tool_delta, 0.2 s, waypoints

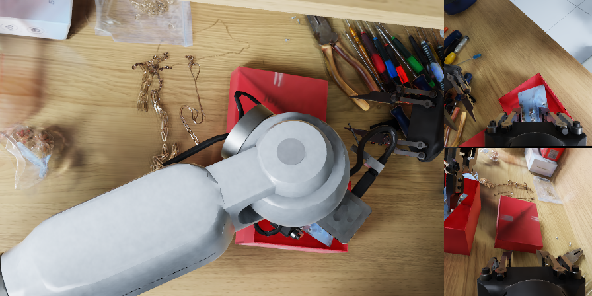R 397 802 238, -68 68 28, 8 -32 94, 42. L 326 784 104, 47 88 -1, -55 29 -78, 30. Camera 859, 25 94 21, 97 -26 0

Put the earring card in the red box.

R500500500500500500501 L492505516496498505495
